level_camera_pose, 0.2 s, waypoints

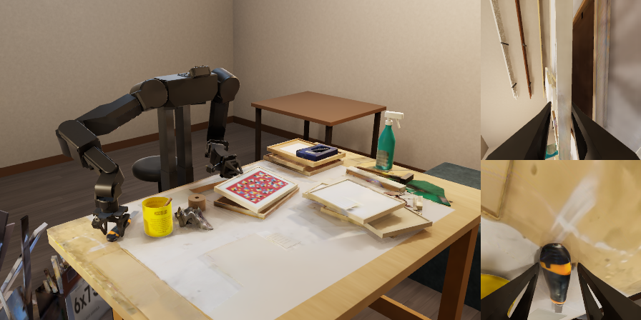R -437 789 1430, 2 100 6, -97 0 23, 60. L -2 735 1820, 60 23 -77, -18 97 15, 30. Camera 806, 0 34 94, 100 0 0
R391697608502600506403500523060 L499684705560523423482597515030

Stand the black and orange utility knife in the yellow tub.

R391699608501600507403500523062 L501683705558530424476595519044
